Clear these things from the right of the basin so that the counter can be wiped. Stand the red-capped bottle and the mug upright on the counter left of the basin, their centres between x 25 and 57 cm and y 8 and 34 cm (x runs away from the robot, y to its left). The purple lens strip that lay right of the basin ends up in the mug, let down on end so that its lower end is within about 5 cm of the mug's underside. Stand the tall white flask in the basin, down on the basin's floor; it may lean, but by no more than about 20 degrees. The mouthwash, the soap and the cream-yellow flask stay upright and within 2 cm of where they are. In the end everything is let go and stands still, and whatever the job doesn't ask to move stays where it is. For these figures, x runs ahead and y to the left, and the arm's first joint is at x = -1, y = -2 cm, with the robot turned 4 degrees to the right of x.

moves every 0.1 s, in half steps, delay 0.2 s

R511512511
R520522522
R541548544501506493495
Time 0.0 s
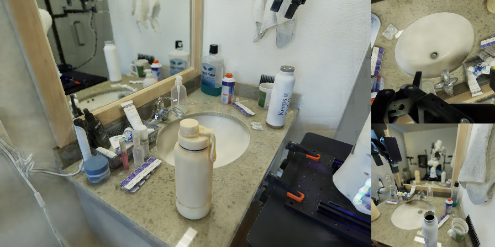C531 R570521425469595498428475435088e660466328

R560570564503510486495
R578592581502516478491
R586604590501520471495
R590608595500522468492
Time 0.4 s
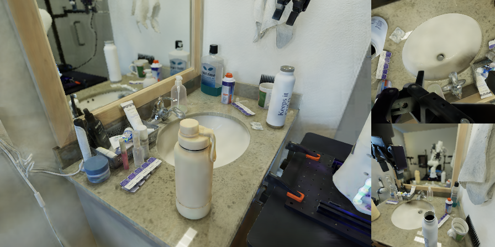C531 R577529431473596499423478440082e657464330

R592608599499524466500
R587602599499522466500
R584598596498522468500
R567580581498518475500
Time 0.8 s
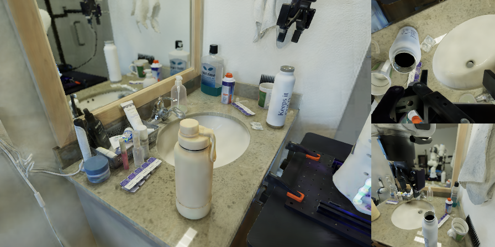C531 R590545444488599501415490448074e648458336

R554562569499514481500
R535534549499510487500
R523512532501506493500
R515498522502504495500
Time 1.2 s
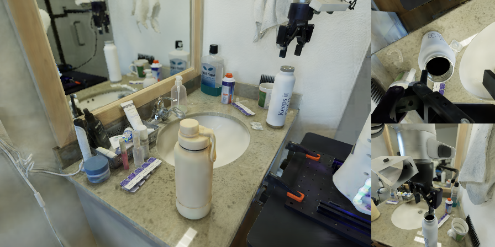C531 R597556452497600499411497454074e641454345

R513492516
R512490514
R512492513
R510494509
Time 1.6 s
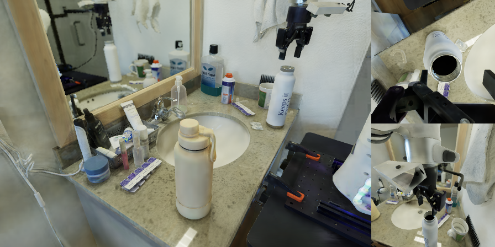C531 R598558454499600499411498455074e638453348

R507498506
R503500503
hold
hold
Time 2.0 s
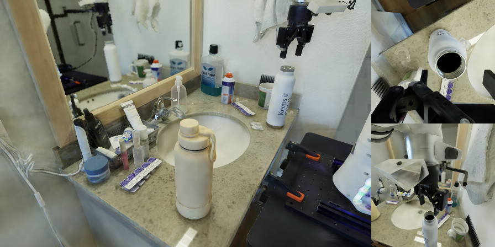C531 R599557456500600500410500456074e638453348

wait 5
R501520497
R501540497
R501566497
R501584497
R500580496
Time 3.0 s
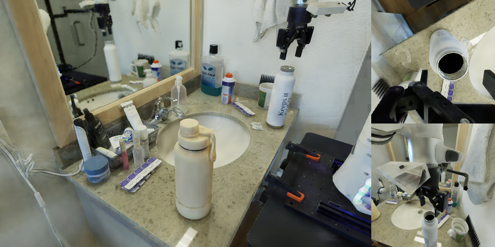C531 R599560456500600500410500456074e637452350

R500568496
R499544496
R497524497
R496510495501498504460
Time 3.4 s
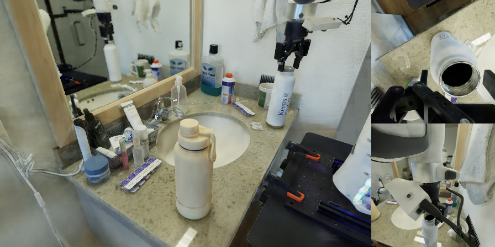C531 R600571456501600499410501457074e634452354

R496504495501498504460
R495502493501498504460
R495502493501496504460
R496504491501496502460
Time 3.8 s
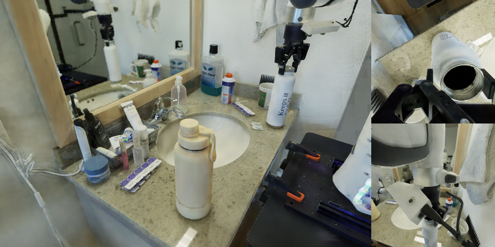C531 R600571457501600500410501457051e633451355

R496506491499496503460
R496506491499498503460
R496506491499498503460
R496506491
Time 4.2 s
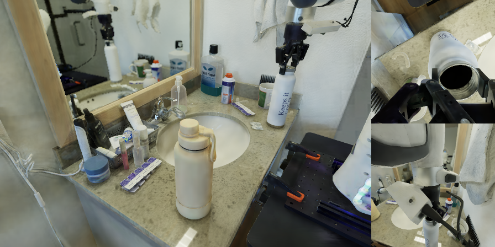C531 R600571457501600500410501456050e634452355

R495506493
R495506493
R495506493
R498506494
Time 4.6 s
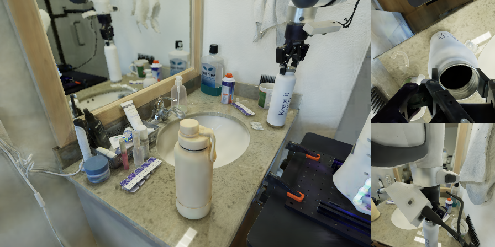C531 R600571456500600501410500456050e634452354

R498506494
R500494494
R500484494
R500464494
R500444496
R500430500
R499418509
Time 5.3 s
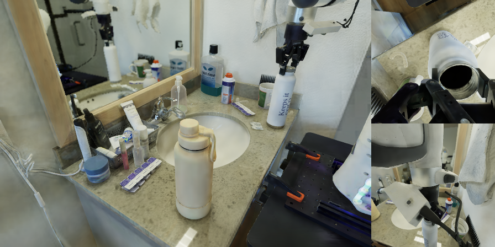C531 R599571455500600500411500455050e635452354

R500426515
R499436518
R499450518
R499456518
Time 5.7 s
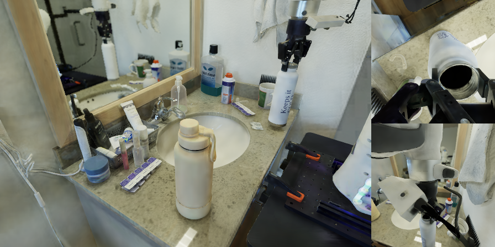C531 R600566453499600499411498455050e637452351

R499458518
R499458518
R500464517
R501474513
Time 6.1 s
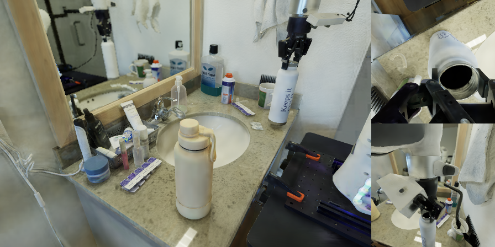C531 R599564454499600499411499454050e638452350

R502488506
R504498500
R506504498
R504506499
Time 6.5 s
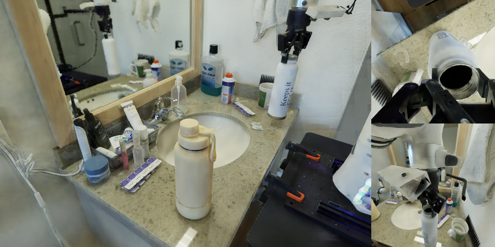C531 R599560456499600500411499455050e638453350

R504504499
R501504497
R499506498
R499506498
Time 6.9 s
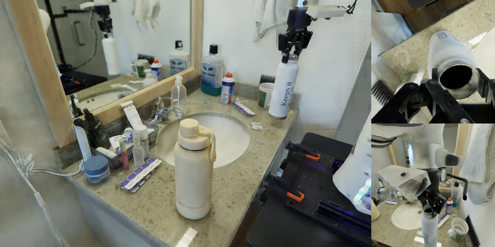C531 R600560456500600500410499456050e637452349

R499504498
hold
hold
hold
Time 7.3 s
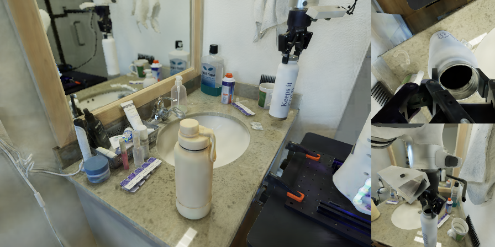C531 R600561455500600499410499456050e637452349

hold
R482492499
R465484494
R425476485501500497490
R393470476
R361470465498500494490
R345472459495500493490
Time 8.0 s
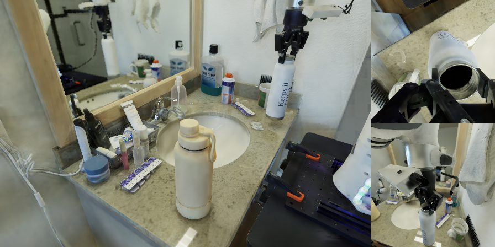C531 R592559454500600500410500456050e636452349

R338482457493500492490
R339492459493500492490
R345514459492500490490
R349534457491502489490
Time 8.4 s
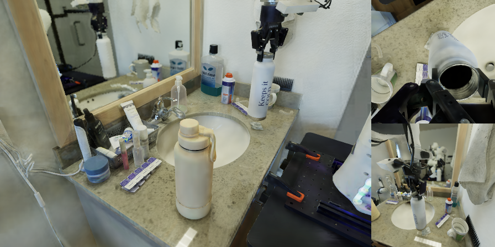C531 R568556446502600500410501456050e631451352

R365568459491502489490
R377594463491502489490
R384616486492500490490
R387628504494500491490
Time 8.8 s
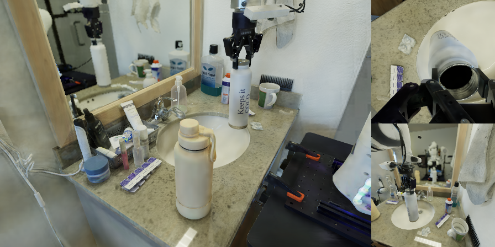C531 R547563437506600496410504456050e620451360

R381626531495502493490
R372620547495502493490
R366614558497500493490
R364610563498500494490
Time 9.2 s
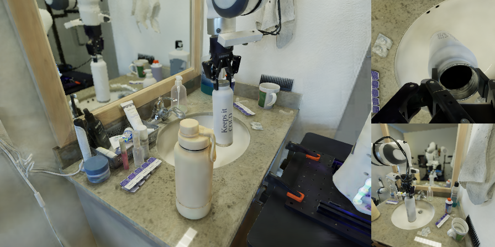C531 R534579436508599494411505456050e606453371

R386600554
R408594545
R444578531
R469566519
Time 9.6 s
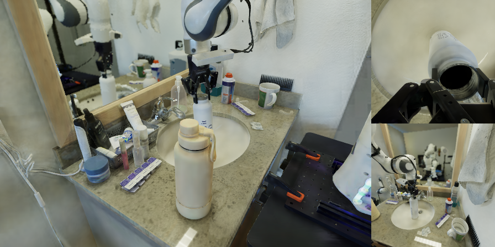C531 R518594443510599492411505455050e588462384

R485548510
R491538506
R493528503
R494524502
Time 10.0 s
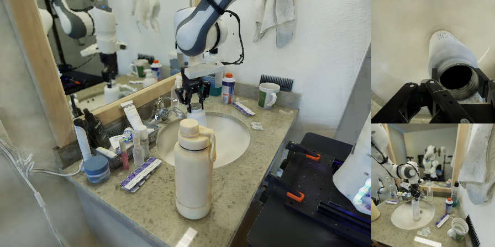C531 R513605445511599492411506456050e581469389

R494516502
R494510502
R494506502
R494504502
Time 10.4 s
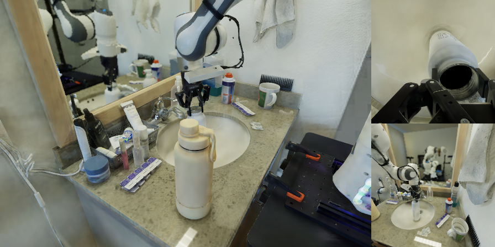C531 R513608445511599492411506456050e580470390

R495504504502500499524
R497504503501500497524
R500502504501500497524
R501502502499500498518
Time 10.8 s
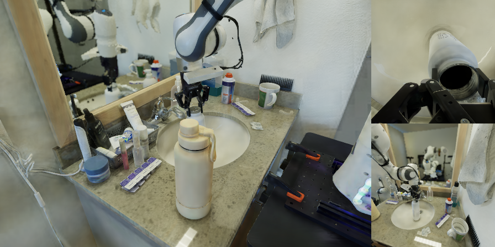C531 R513608445511599492411506456053e579470390

R504504500499500498509
R507506497
R506506498
R505502496
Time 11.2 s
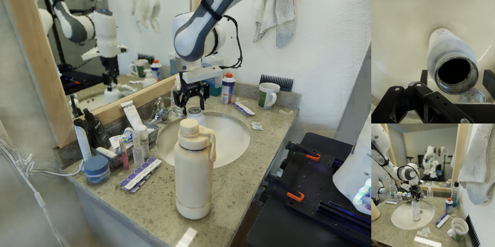C531 R512608446511599493411506456074e579471390

hold
hold
hold
hold
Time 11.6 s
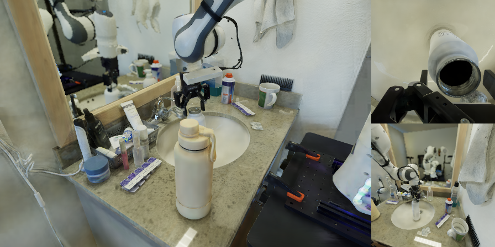C531 R513609446511599492411507456074e579471390

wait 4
R498478501
R498460501
R498438505
R499424509
R519432536
R537446560
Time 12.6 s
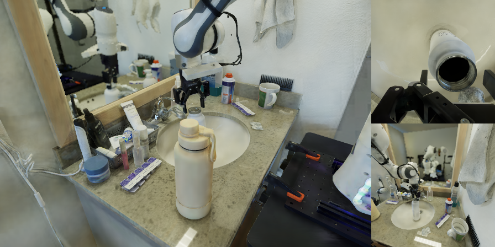C531 R512602446511599492411507456074e580469389

R557462589503506503500
R569474606503512507500
R576476620506520510507
R577474628508524514507
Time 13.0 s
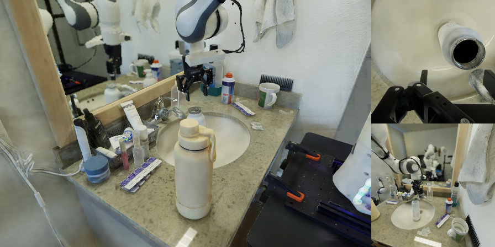C531 R518594457511599493409507460074e584467389

R575472634510526515508
R574472636513526516500
R575474638510520513505
R577476637508514510500
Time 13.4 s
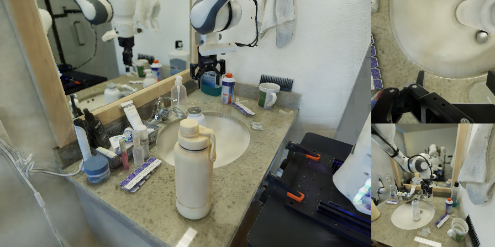C531 R531590476505600496403504475084e589466393

R577480639505506507500
R580484640
R577490637
R572492635
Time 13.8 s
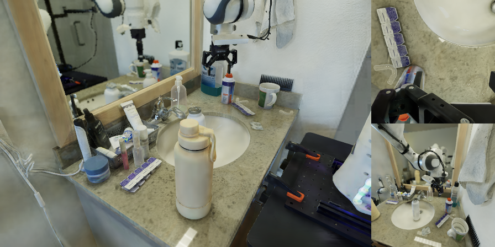C531 R544584495501600500402501482087e592468398

R554502614
R539512597
R519518563
R506520541
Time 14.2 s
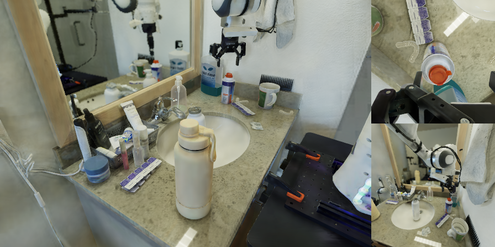C531 R555581512500600500401500483087e593472405

R499516524
R498512516
R499510513
R501510513
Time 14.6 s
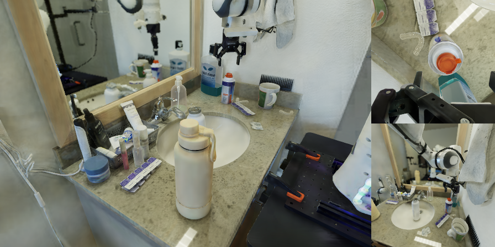C531 R556582515501600500402501483087e593475408

R502510510
R503508507
R502506506
hold
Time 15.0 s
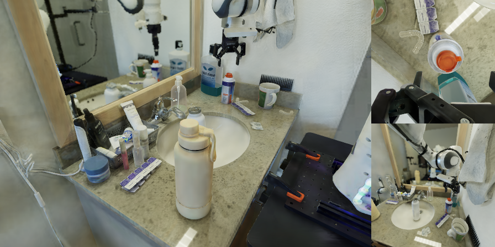C531 R556583516501600500402501481087e592476409

hold
hold
hold
hold
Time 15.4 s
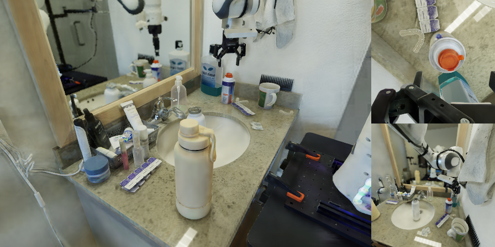C531 R556584517500600499402500481087e593477410

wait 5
R505518491
R512538487
R514566486
R511588489
R507600495
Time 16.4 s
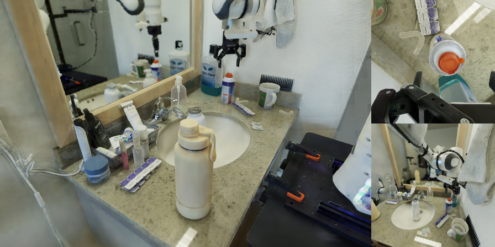C531 R557587515501600498402500481087e592478411

R502600499
R501584504
R500566504
R499540507
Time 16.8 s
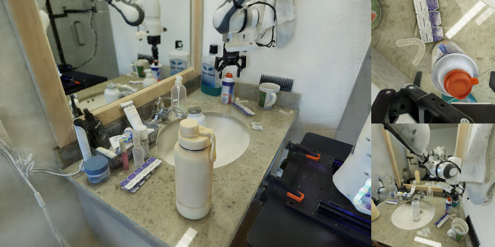C531 R558599514501600498402500481087e591481413

R499518507505498502500
R499506507505498502460
R499502507505498502460
R498502505505498502460
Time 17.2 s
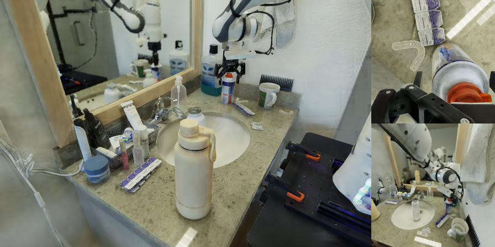C531 R558606514501600498402501481086e590484415

R498502505505500502460
R500502500503500501460
R502502499503500501460
R501502497503500501460
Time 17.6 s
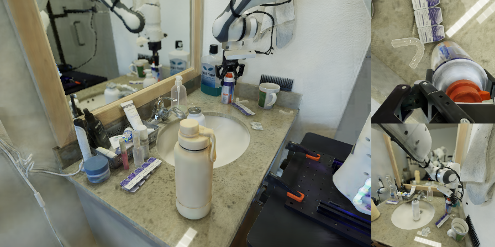C531 R558605515500600499402500481063e590484415

R501502497501500502460
R502502495
R500502496
R500504496
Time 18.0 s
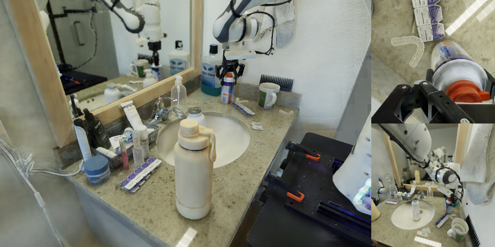C531 R558605515500600500402500481063e590483415

R500504496
R500504496
R500502496
R500492496
R500482496
R500464496
R500444496
R501432497
R500422500
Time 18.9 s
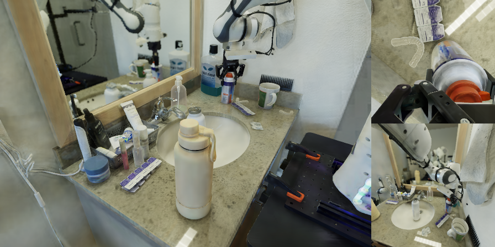C531 R558605515499600500402499481063e591482414

R501430502
R503446501
R504460500
R505468502
